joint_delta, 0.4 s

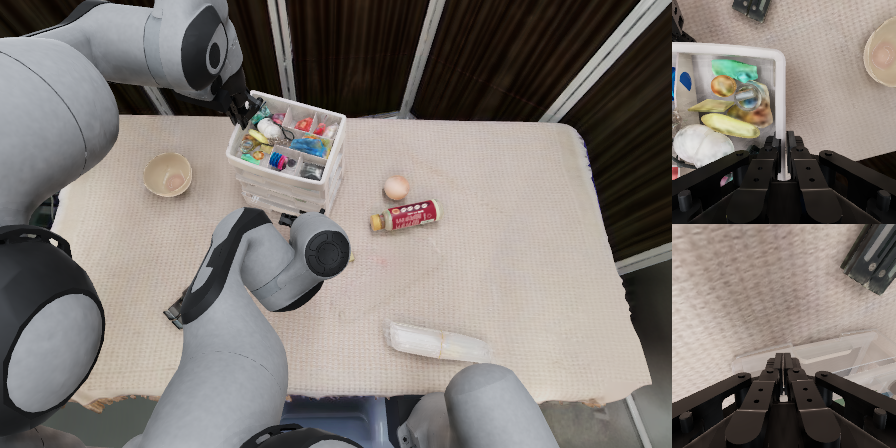R joints 107 44 -60 -137 118 163 103, 448 20 55, 49 16 -85, 27 90 33, 1. L joints -6 17 -5 -105 1 121 145, 617 136 223, -1 0 -100, 36 93 -1, 5. Camera 133 -35 842, 36 -2 -93, -5 -100 1

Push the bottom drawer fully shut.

R491532497515527487476499 L500501501487501516497495
